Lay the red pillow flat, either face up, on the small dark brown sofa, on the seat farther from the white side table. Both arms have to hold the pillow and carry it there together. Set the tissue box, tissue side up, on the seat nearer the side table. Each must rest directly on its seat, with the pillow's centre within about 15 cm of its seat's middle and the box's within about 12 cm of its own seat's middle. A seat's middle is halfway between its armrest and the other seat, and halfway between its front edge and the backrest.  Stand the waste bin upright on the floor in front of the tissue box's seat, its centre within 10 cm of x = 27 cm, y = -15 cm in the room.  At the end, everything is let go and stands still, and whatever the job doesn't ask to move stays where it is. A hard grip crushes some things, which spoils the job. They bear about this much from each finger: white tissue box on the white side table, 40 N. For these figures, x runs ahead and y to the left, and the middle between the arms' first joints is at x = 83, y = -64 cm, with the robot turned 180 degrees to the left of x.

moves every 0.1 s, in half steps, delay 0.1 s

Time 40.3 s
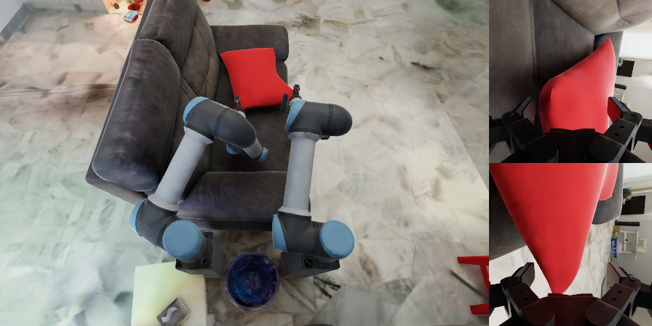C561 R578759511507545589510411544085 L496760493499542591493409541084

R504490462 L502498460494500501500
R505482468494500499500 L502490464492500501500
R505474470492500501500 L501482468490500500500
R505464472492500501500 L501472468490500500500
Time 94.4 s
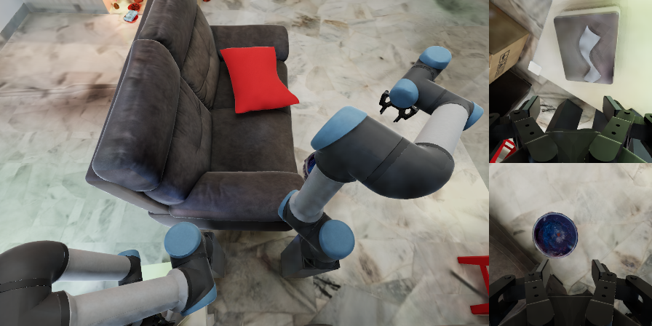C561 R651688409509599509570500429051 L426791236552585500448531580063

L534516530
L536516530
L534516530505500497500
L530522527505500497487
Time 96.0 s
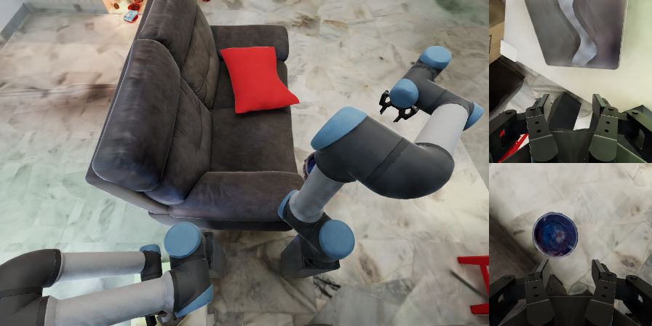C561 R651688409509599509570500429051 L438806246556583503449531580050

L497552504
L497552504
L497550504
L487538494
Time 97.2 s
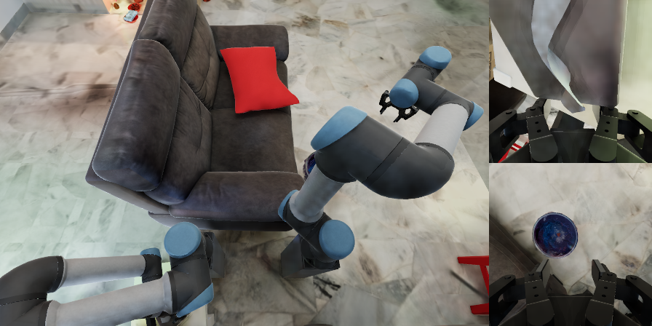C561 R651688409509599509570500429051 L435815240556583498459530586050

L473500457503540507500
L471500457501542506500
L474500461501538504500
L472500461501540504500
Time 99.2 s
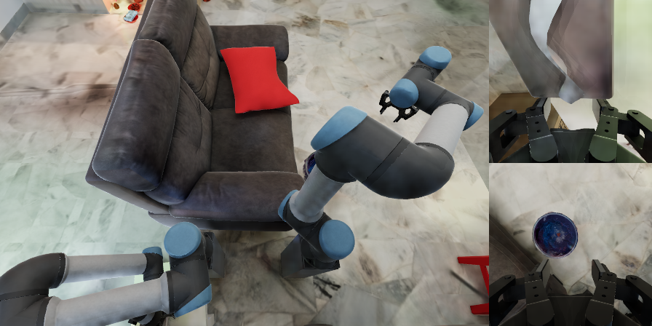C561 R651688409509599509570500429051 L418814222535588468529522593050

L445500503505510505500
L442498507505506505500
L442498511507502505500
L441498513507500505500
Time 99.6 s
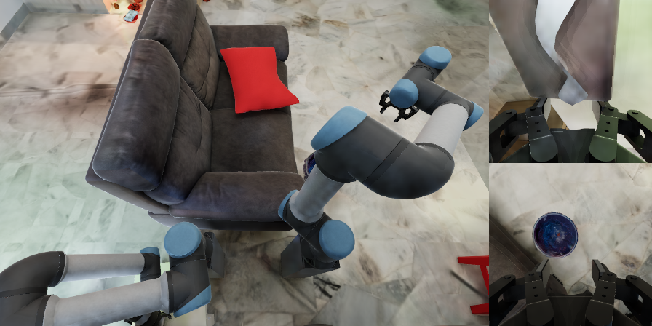C561 R651688409509599509570500429051 L413814223533589469532521592050

L441498513508500503500
L441498515508500503500
L452498510506500503500
L450498510505500505500
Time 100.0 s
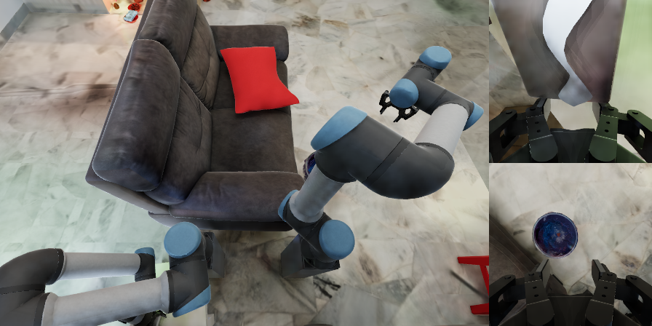C561 R651688409509599509570500429051 L407814224532590471532518593050

L449496512505498505500
L445496511505498505500
L443496513505498505500
L441496513505498505500
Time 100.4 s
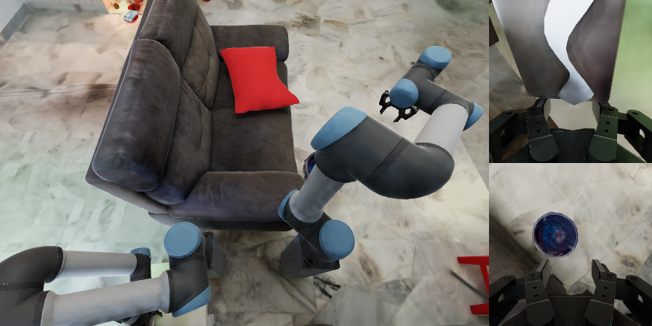C561 R651688409509599509570500429051 L402814225531591474531516594050

L441496515505498505500
L441496515508498503500
L451498512506500503500
L456498511506500503500
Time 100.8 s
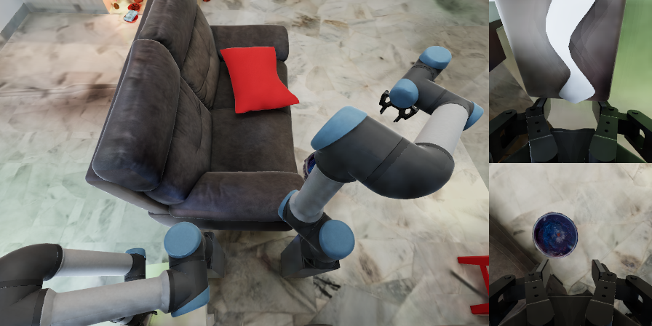C561 R651688409509599509570500429051 L397814227531592476530514594050

L460498508
L468498507
L473496506
L481484503
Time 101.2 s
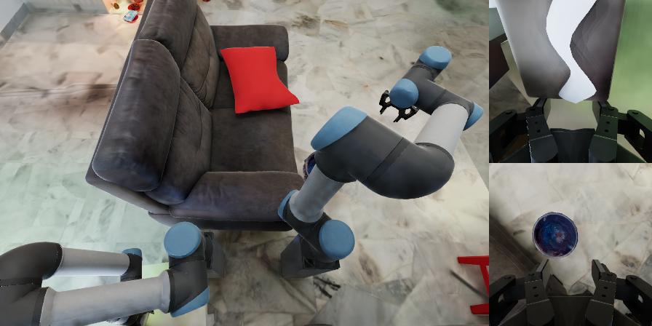C561 R651688409509599509570500429051 L394814228531593477530513595050

L486474502
L490462500
L494456501
L498452502
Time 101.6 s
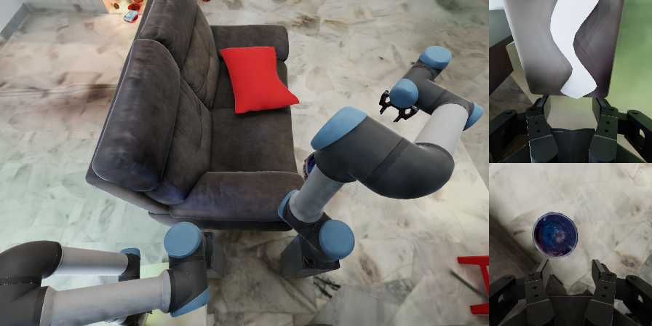C561 R651688409509599509570500429051 L393811228530593478530513595050

L500450500
L502448500
L502448500
L502458500
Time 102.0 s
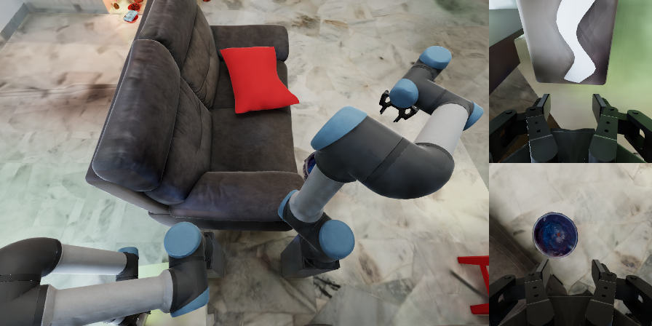C561 R651688409509599509570500429051 L393805228530593478530513595050

L500470500
L498480500
L498488500
L496492499
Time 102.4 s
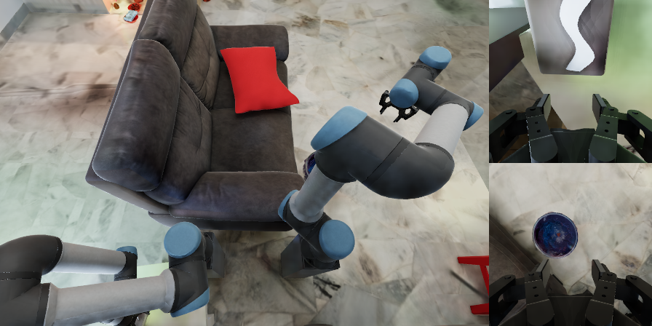C561 R651688409509599509570500429051 L394802228530593478530513595050

L496496499
hold
hold
hold
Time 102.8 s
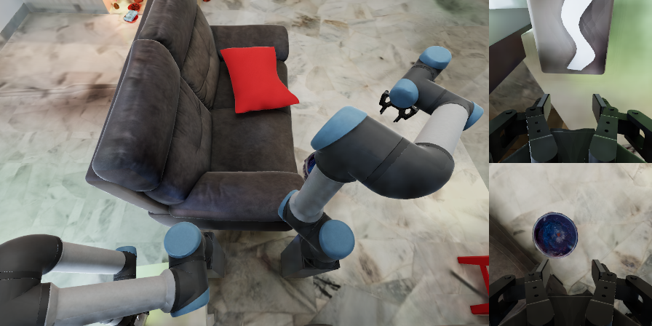C561 R651688409509599509570500429051 L393801228530593478530513595050

hold
L498490502507504495500
L493478503512508488500
L491466505517512481500
L489466502515512480500
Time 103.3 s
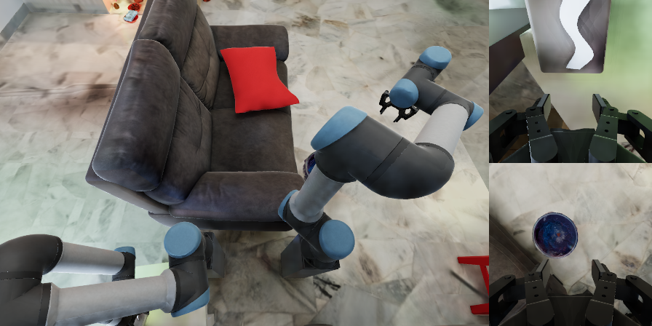C561 R651688409509599509570500429051 L393800228532593480532509594050

L481468503518514477500
L473472504521516473500
L469476503523516473500
L463482504523518473500
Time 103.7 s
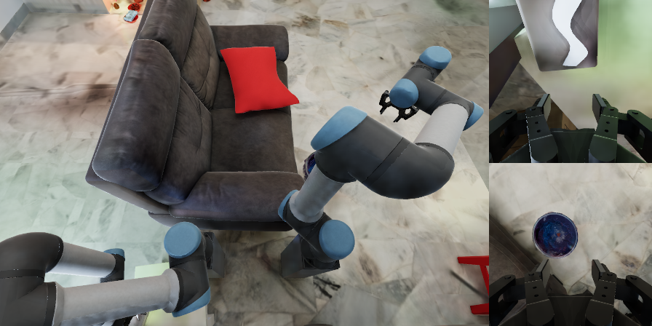C561 R651688409509599509570500429051 L391796228541590485538498592050

L459488503523518473500
L455494503523518473500
L459496503518514477500
L459498503518514477506
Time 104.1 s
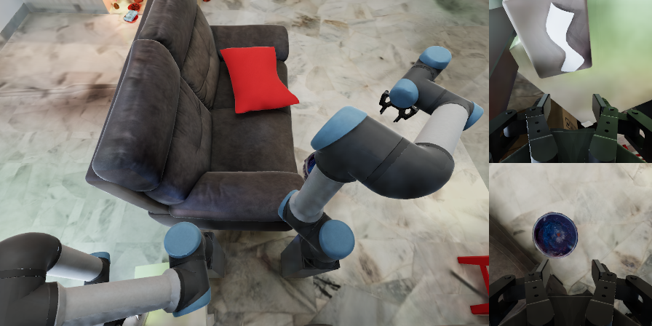C561 R651688409509599509570500429051 L386795229550586490544485588050

L459500503520514475506
L457502503521516473506
L463504504518514477506
L461504504518516477505
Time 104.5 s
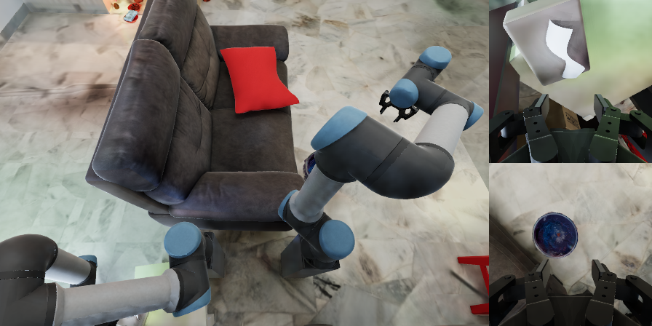C561 R651688409509599509570500429051 L382794229558582494547473584056

L461504506520516477500
L457504505520516475500
L463504504518514477500
L461504506518514477500
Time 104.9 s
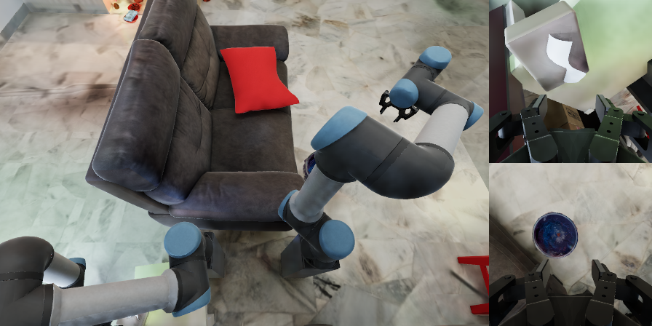C561 R651688409509599509570500429051 L377794229565576496549462579059

L459504505520516475500
L457504505521516473500
L463504504518514477500
L461504504518516477505
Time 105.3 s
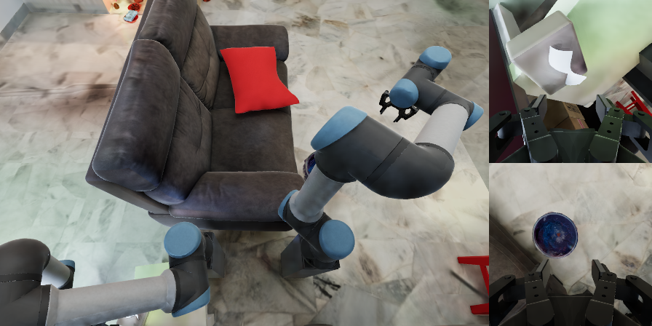C561 R651688409509599509570500429051 L372794230572569498549451572059

L461504506520516477505
L457506505520518475505
L463506506518514477505
L461506506518516477500
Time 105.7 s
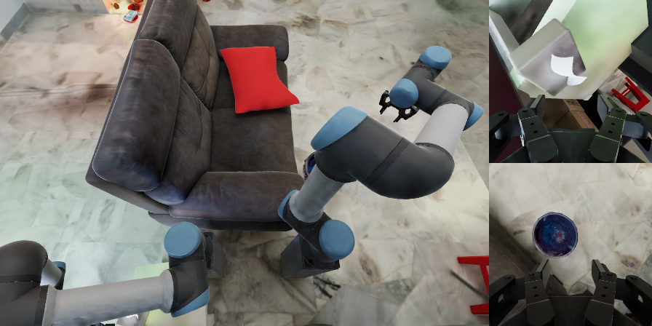C561 R651688409509599509570500429051 L368794230577563498549442566063

L459504505518516475500
L457504505521516473500
L463504504518514477500
L461506504520516475505
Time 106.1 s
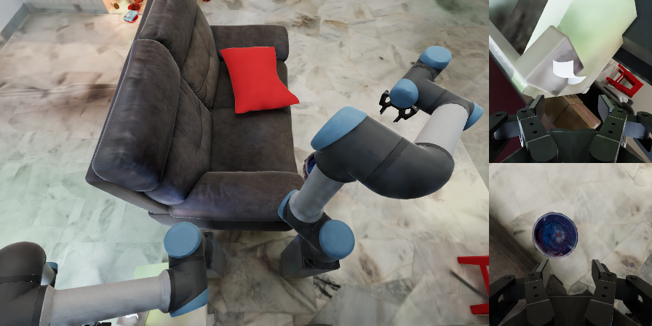C561 R651688409509599509570500429051 L362794230584554498546431557064

L461508504520518475505
L457510503523518471505
L459518503526522468506
L461524504528524464500
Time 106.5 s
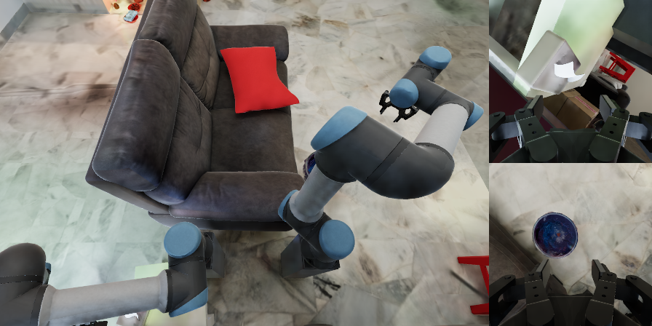C561 R651688409509599509570500429051 L358795230589545497541422547069

L471524503523520469500
L480532501523520469500
L488538500523520469500
L494544499523520469500
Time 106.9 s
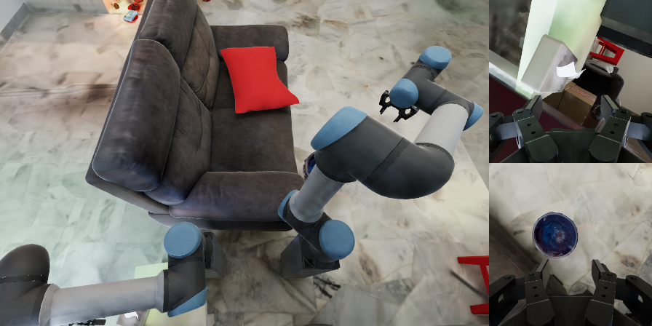C561 R651688409509599509570500429051 L354798231594534493534413535070

L500548500523520469500
L502550500523520471500
L504550501521518473500
L504546499520516475500
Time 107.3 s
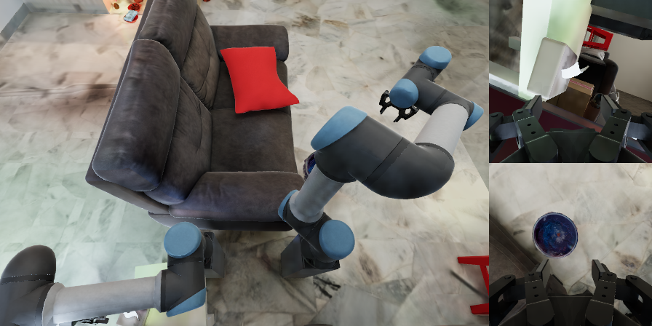C561 R651688409509599509570500429051 L354803230597523489525406524070

L506542499518514477500
L506540499516514478500
L506536501515512480500
L504534501513512482500
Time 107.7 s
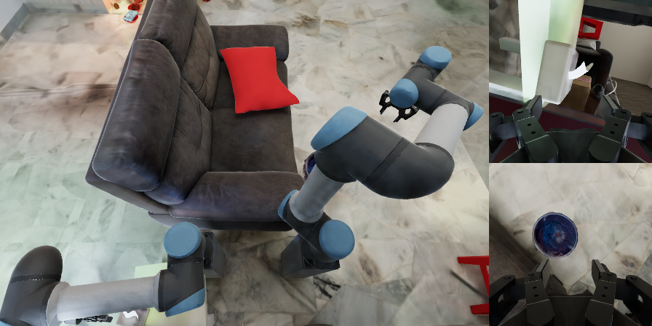C561 R651688409509599509570500429051 L355807230598515485517403516070

L504532501513512484500
L504528501510510485500
L504524501508508487500
L502522500508508489500
